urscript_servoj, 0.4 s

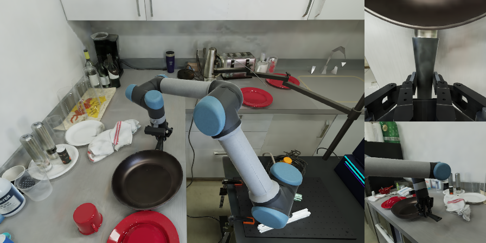R joints -215 -49 61 72 101 -298, 534 -262 72, -2 -20 -98, 99 -12 0, 26. Camera 408 510 801, 2 -78 -62, -100 -2 0
servoj([-3.7478, -0.8528, 1.0602, 1.2628, 1.7548, -5.2059])
rq_move(177)

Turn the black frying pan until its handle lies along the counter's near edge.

servoj([-3.7471, -0.8585, 1.0686, 1.2538, 1.7512, -5.2412])
rq_move(240)
